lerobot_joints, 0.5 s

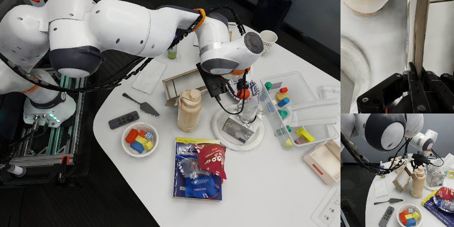R joints -25 46 31 -83 -8 115 -20, 676 28 141, -17 25 -95, -34 89 30, 7. Camera 468 -508 918, 3 46 -88, 100 -6 0
{"j1.pos": -25.4, "j2.pos": 45.9, "j3.pos": 30.6, "j4.pos": -82.6, "j5.pos": -7.6, "j6.pos": 114.6, "j7.pos": -19.8, "grip.pos": 9}

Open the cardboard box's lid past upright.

{"j1.pos": -26.6, "j2.pos": 46.3, "j3.pos": 32.1, "j4.pos": -81.9, "j5.pos": -5.6, "j6.pos": 113.6, "j7.pos": -21.6, "grip.pos": 0}
